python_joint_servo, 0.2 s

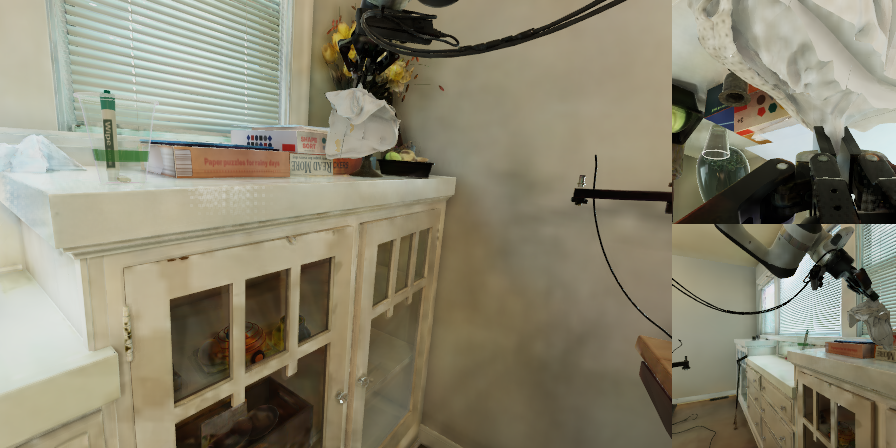R joints 7 10 -22 -99 -34 140 59, 712 -238 211, 43 -52 -74, 77 64 0, 9. Camera 396 509 63, 42 -89 -20, -90 -44 6
arm.servo_j([0.118, 0.179, -0.376, -1.733, -0.595, 2.449, 1.031])
arm.gripper.move(0.009)

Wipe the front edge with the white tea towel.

arm.gripper.move(0.000)
